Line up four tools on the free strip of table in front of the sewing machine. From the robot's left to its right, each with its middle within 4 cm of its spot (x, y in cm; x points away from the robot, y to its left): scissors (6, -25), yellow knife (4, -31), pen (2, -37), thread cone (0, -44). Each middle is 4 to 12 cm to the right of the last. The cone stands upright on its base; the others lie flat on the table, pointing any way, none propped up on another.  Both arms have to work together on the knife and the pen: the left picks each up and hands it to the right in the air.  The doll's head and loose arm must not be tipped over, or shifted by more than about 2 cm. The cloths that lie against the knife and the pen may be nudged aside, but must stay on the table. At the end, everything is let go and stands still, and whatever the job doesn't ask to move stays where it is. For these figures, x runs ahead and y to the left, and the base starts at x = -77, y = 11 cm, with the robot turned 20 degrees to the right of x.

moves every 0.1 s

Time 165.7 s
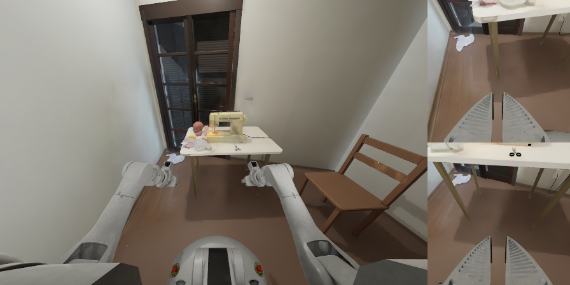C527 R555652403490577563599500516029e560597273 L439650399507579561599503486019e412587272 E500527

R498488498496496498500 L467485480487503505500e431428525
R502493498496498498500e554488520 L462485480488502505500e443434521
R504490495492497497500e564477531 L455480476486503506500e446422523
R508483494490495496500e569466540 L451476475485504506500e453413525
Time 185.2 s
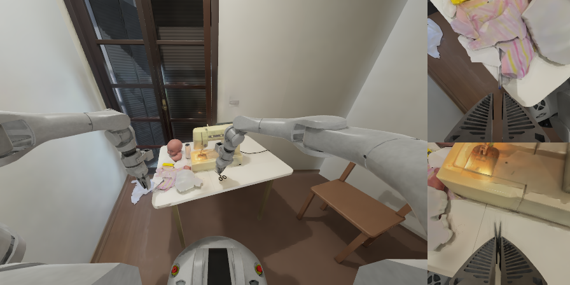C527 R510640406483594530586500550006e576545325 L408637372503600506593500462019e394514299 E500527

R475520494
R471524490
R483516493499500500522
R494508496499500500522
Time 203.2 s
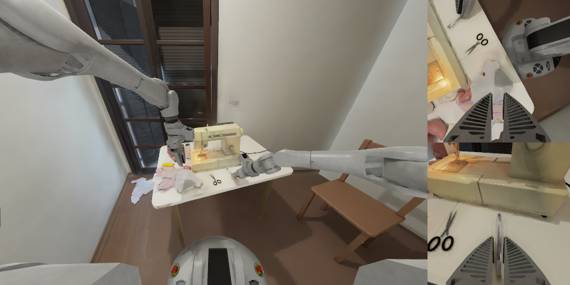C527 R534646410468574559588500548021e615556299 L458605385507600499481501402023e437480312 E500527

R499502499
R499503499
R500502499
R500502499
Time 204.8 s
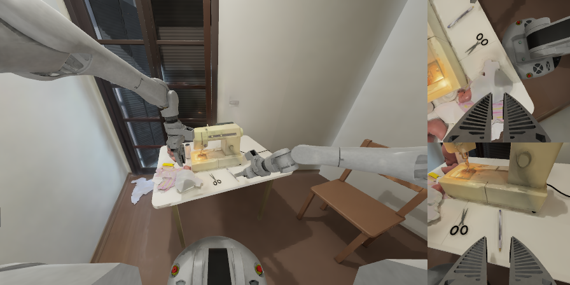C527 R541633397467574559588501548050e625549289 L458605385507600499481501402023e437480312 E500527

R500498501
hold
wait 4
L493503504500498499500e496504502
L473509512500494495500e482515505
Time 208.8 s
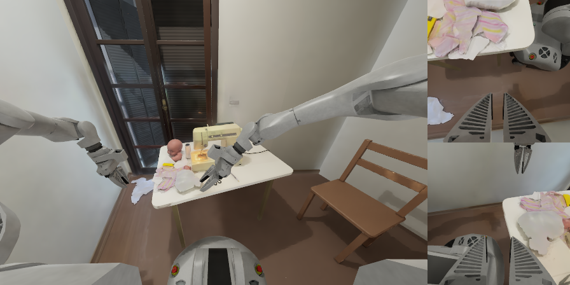C527 R486615356436577492488501599050e602514316 L378633373521598504519500402023e402512308 E500527

hold
hold
hold
B504504494
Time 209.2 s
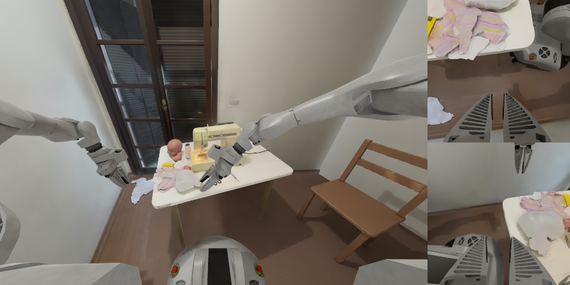C527 R486615356436577491487501599050e602514316 L378633373521598504519500402023e402512308 E500527

B508506488
B511509483
B513510481
B514511480
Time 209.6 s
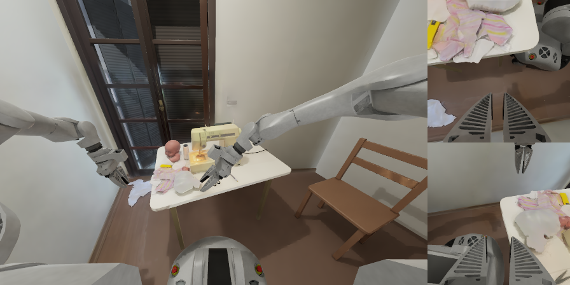C528 R486618350436577492488501599050e602516309 L378635368521598504519500402023e402515302 E500527

B515511480
B515512480
B515512480
B515512480
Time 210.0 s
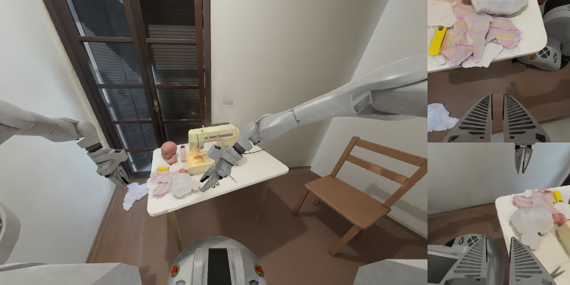C528 R489613351436577492488501599050e604511310 L381631368521598504519500402023e405510303 E500527

B515512480
B515512480
B515512480
B515511480
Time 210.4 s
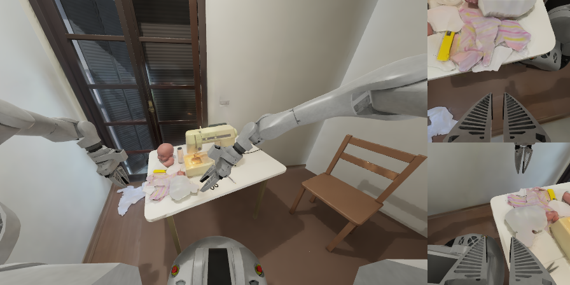C528 R487614353436577491487501599050e603513313 L379632370521598504519500402023e403511305 E500527

B515511481
B515511481
B515512480
B515512480
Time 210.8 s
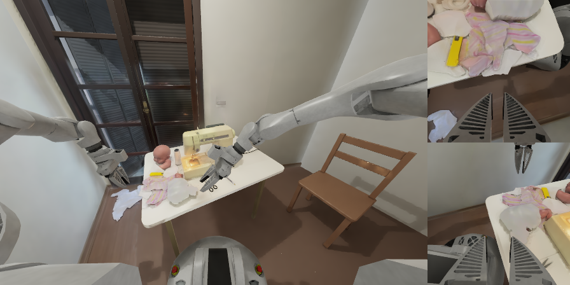C528 R487613353436577491487501599050e603511313 L379630371521598504519500402023e403510306 E500527

B515512480
B515512480
B515512480
B515512480
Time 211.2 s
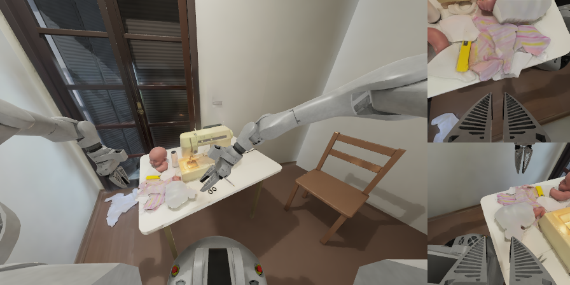C527 R484612359436577492487501599050e600511318 L376630376521598504519500402023e400509311 E500527

B514512480
B514512480
B514512481
B515512481
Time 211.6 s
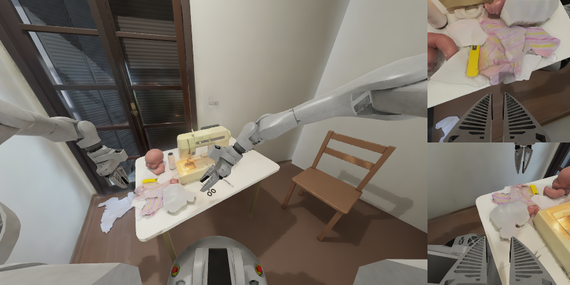C527 R487617355436577491487501599050e603515315 L379635372521598504519500402023e403514307 E500527

B515512480
B515512480
B515512480
B515511480
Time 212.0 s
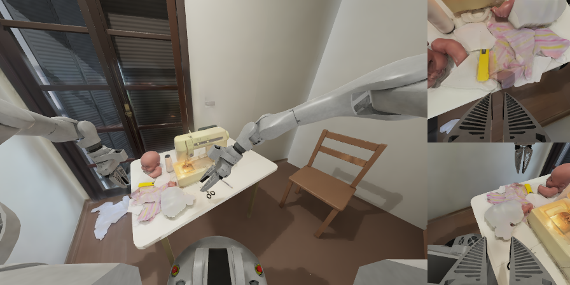C528 R488615354436577492487501599050e604513314 L380633372521598504519500402023e404512306 E500527

B515511480
B514511480
B514512480
B514512480
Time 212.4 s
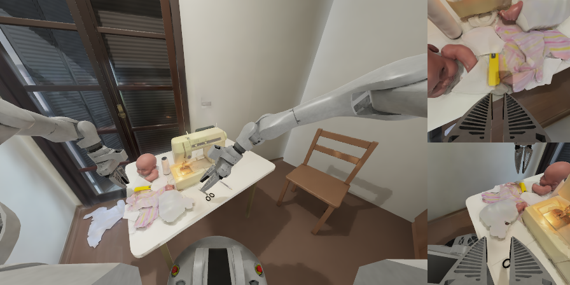C527 R485615358436577492488501599050e601514318 L377633376521598504519500402023e401513310 E500527

B511510486
B508507492
B505505496
hold
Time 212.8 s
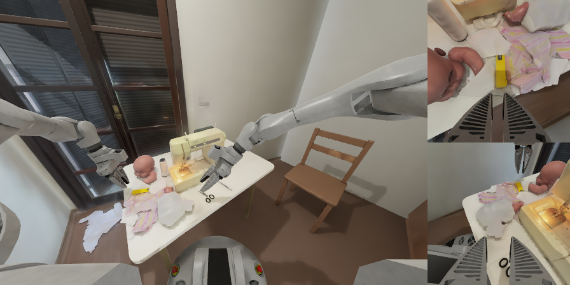C528 R484614355436577491487501599050e600512316 L376632372521598504520500402023e401511306 E500527

hold
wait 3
L505504500e500498500
L517513499499499500500e498496498
L529520499498498500500e496494495
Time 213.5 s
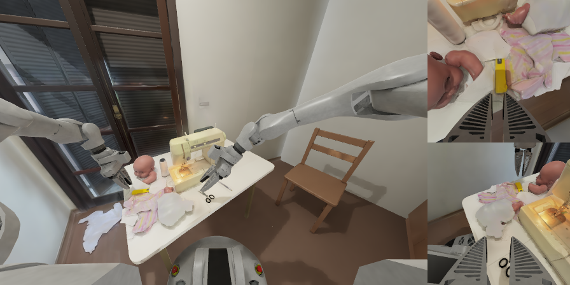C528 R484614355436577491487501599050e600512316 L381635372521598504520500402023e400510306 E500527

L534521499e494494493
L531519498500499501500e493494492
L520512498e495495494
L508503500e498497497
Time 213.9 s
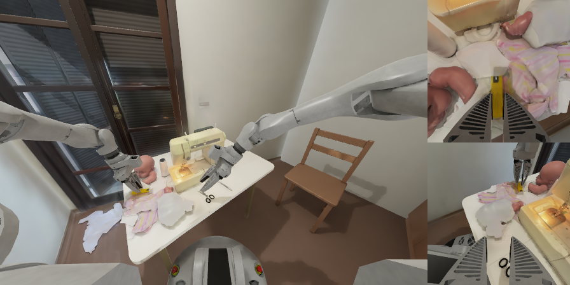C528 R484614355436577491487501599050e600512316 L393641372521598504521500402023e398508303 E500527

hold
L497500500
L497500500
L498500500
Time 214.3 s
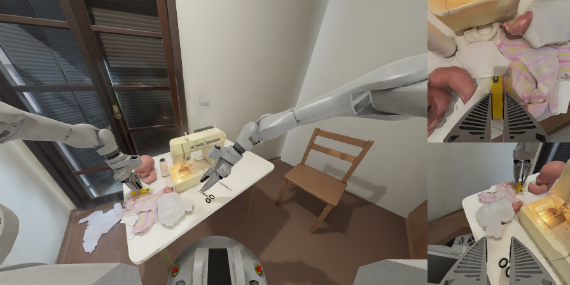C528 R484614355436577491487501599050e600512316 L392641372521598504521500402023e398508303 E500527

hold
hold
L498502501500500500477
L498503501500500500477
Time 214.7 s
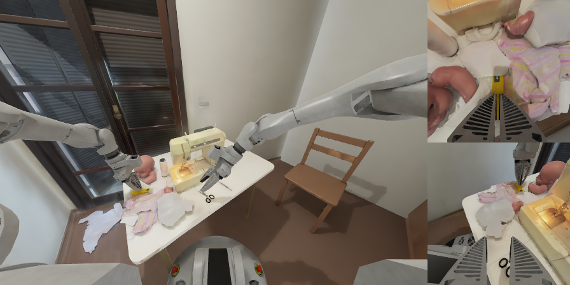C528 R484614355436577491487501599050e600512316 L392641372520598505522500402003e398508303 E500527

L498505499500500500495
L500504499
L500504500
L501504500
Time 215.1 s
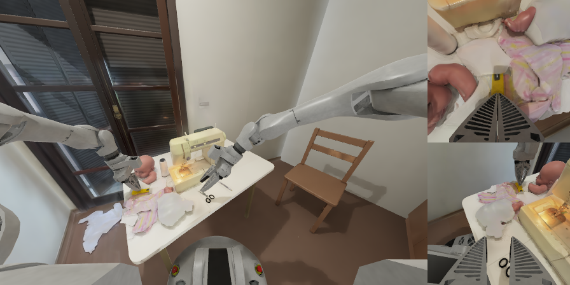C528 R484614355436577491487501599050e600512316 L391642372520598505522500402000e398509304 E500527

L501504500
L501504500
L502504500
L502504500
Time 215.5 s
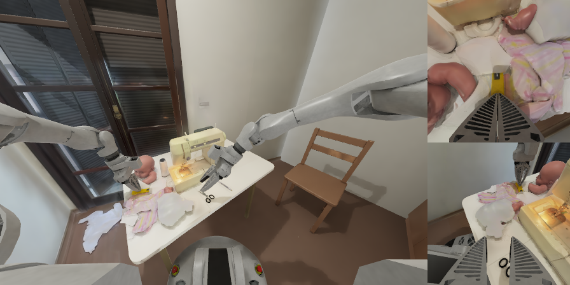C528 R484614355436577491487501599050e600512316 L391644372520598505522500402000e398510304 E500527

L500500500
L500500500
hold
L502501499
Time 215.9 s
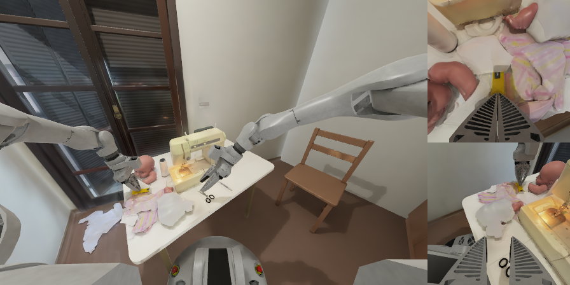C528 R484614355436577491487501599050e600512316 L390644373520598505522500402000e399510304 E500527

L503502499
L503504499
L501503502
L500503505
L499503506
